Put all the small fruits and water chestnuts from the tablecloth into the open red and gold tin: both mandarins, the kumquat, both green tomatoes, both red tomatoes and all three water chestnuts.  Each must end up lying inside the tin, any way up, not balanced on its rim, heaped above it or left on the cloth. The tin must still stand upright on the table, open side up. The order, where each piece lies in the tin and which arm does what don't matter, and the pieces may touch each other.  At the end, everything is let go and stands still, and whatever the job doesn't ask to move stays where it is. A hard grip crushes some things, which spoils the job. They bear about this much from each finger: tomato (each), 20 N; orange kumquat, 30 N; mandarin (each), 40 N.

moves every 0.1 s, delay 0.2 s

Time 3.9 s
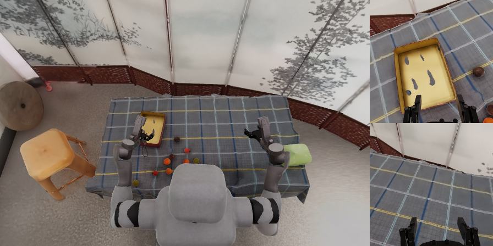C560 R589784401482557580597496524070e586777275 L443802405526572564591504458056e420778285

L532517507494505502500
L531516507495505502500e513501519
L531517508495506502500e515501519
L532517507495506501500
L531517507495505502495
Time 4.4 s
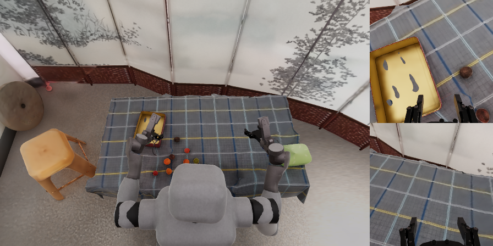C560 R589784401482557580597496524070e586777275 L457811408528579555587503451052e424778294

L531517507494505502495
L532518507494505502500
L530518508495505502500
L519511504497503501500
L514510504498502501500
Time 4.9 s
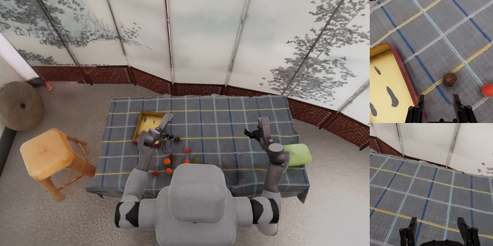C560 R589784401482557580597496524070e586777275 L473820410530585544582501443047e431777304

L514513505497502501500
L517514503497503501500
L510508503e511500505
L506508502e511501501
L506510501
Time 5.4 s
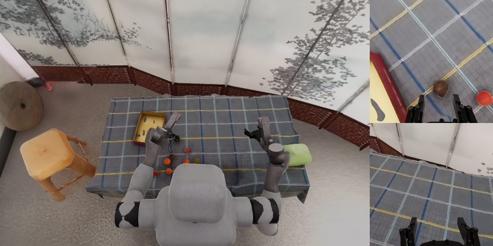C560 R589784401482557580597496524070e586777275 L479826412530586540580500440047e435776308

L504511500
L503509500
L502508500
L502508500
L503508500
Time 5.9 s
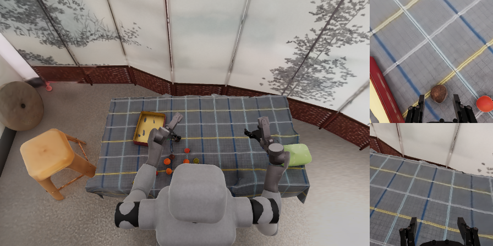C560 R589784401482557580597496524070e586777275 L481829413530586540580500440047e438776308

L502507500
L501504500
hold
hold
hold
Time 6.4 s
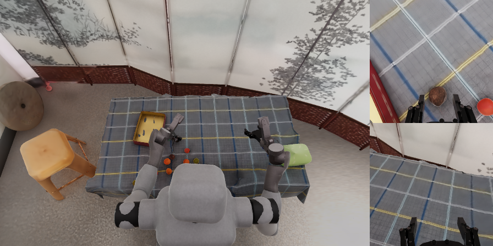C560 R589784401482557580597496524070e586777275 L482832412530587540580500440047e440776308

L500509501
L499517502
L499527500
L500532499
L501525497499500500494
L500515497499500500494
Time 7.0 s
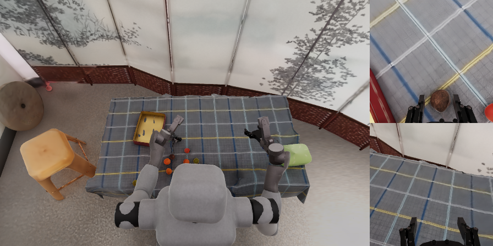C560 R589784401482557580597496524070e586777275 L481842413530586541580501440046e442776308

L500506499499500500488
L500502500499500500488e493498503
L501500501500500499488e492498503
L497501500500500501494
L498501499500500501494
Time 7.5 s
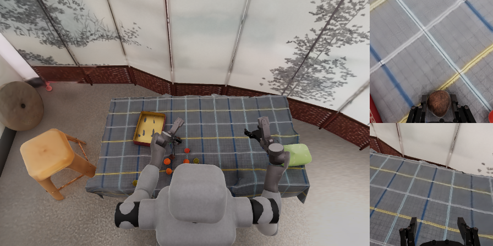C560 R589784401482557580597496524070e586777275 L482845413531586540580499440039e442776308

L499500500500500500494
L500499500500500500504
L500497500
L499486500e490499501
L499475500e487498502
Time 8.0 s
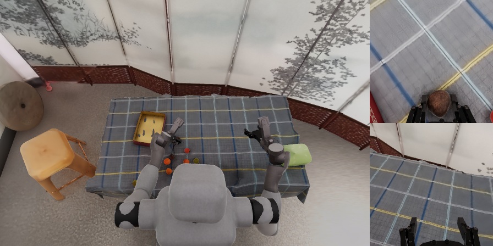C560 R589784401482557580597496524070e586777275 L482845413530587540580500440040e440776309

L491461506
L486453508
L488468508
L496488505
hold
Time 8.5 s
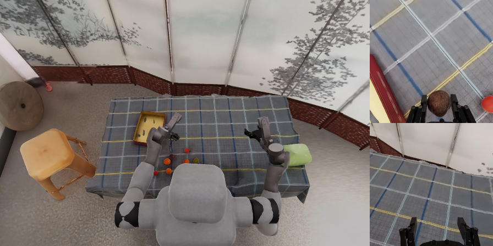C560 R589784401482557580597496524070e586777275 L478828415530587540580500440040e434775311

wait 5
L490499499499497500500
L480497498498494501500
L469496499498492501500
L464496499498491501500
L463497498497490501500
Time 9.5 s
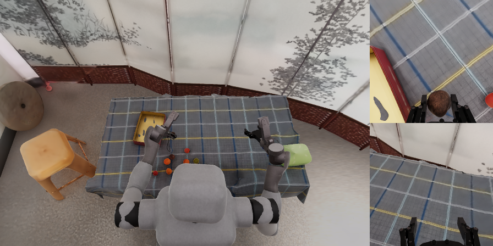C560 R589784401482557580597496524070e586777275 L471828414526588539584499445040e433774311

L464498498497490501500
L463499498497490501500
L469500497497489499500
L469500497497489499500
L468500497497490499500
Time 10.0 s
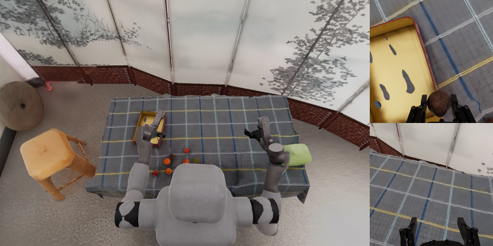C560 R589784401482557580597496524070e586777275 L451827414516591539592501461040e435775309

L468501498497490500500
L467500498497490501500
L469499498497490500500
L468504499497491500500
L469509499498492499500
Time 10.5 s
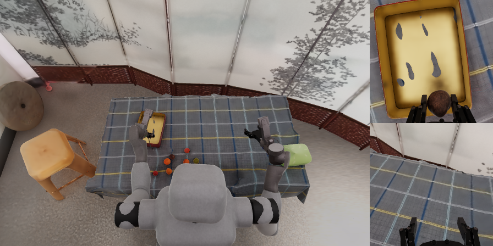C560 R589784401482557580597496524070e586777275 L432828412507593535598500479040e441775310

L477517498499496500500
L485521498
L494522498
L499513499
L501510499
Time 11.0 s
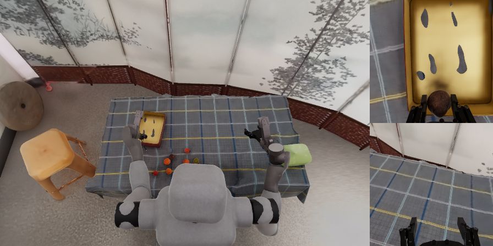C560 R589784401482557580597496524070e586777275 L423836412505594534599501484040e442775312

L501510501
L502512500
L502509500
L502507500
L501507500
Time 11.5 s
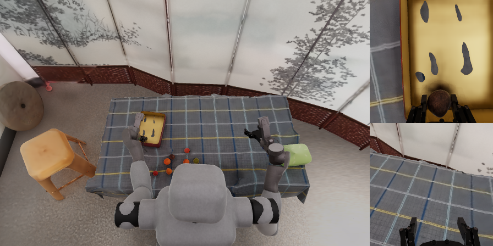C560 R589784401482557580597496524070e586777275 L423840412505594534599500484040e443775312

L502508500
L502507500
L502504500500500499517
L501502500500500499517
L501501501500500500512
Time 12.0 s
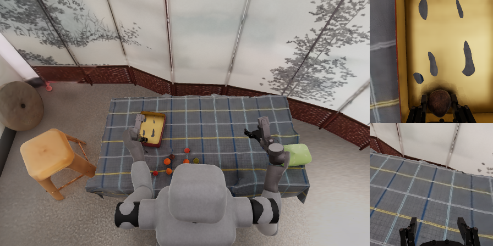C560 R589784401482557580597496524070e586777275 L424843412505594534599500484048e444775312

hold
hold
hold
hold
hold
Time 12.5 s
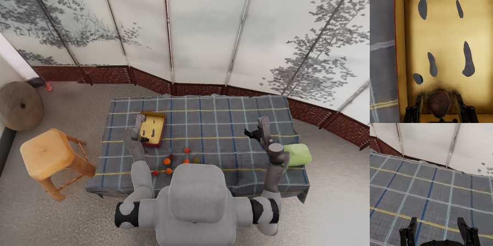C560 R589784401482557580597496524070e586777275 L424844412505594534599500484055e443775312

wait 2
L499487500
L499474500
L502464499502502500500
L508463495502505500500
L518476488503508501500
L525489484504509501500
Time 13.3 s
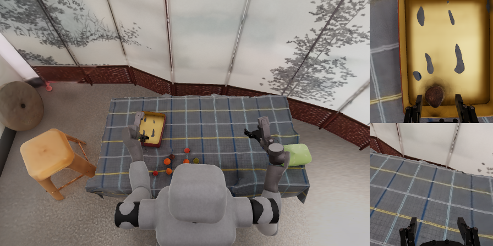C560 R589784401482557580597496524070e586777275 L427830411509593535598498480055e441776308

L529499480502508499500
L531500481502508499500
L532500481503509499500
L533501481502509498500
L531502480502508499500
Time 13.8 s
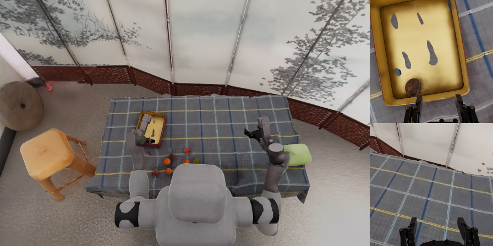C560 R589784401482557580597496524070e586777275 L440828403514591538594499467055e440779299

L532501481503508499500e498504476
L533502480502509498495e497504476
L529502480502509500495
L530501480503508500500
L533501480502508499500
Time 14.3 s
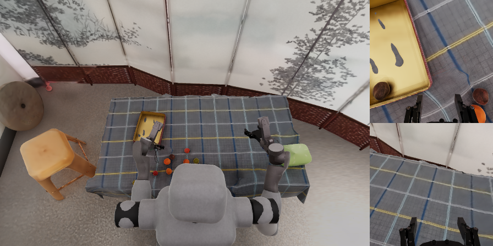C560 R589784401482557580597496524070e586777275 L455828393522589540589499454051e440782288

L521501487501505499500e495500488
L517502490501505499500e493500490
L515504488502505500500
L519504487501505499500
L513503491500503499500
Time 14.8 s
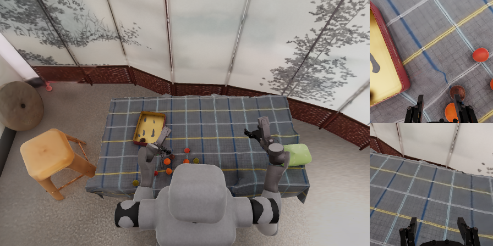C560 R589784401482557580597496524070e586777275 L466829386527587540583500444051e441782280

L510504494
L509506494500502500500e498500494
L510507494e497500495
L506506495500502500500
L506506495
